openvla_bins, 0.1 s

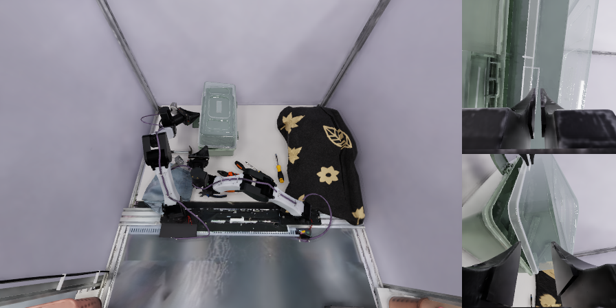R -140 -21 951, -10 -88 46, 28 -47 -83, 44. L -199 -235 1077, 70 -53 48, 11 -58 -81, 6. Camera 982, -2 -49 -87

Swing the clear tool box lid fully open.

128 128 128 128 128 128 135 131 127 125 129 118 134 0
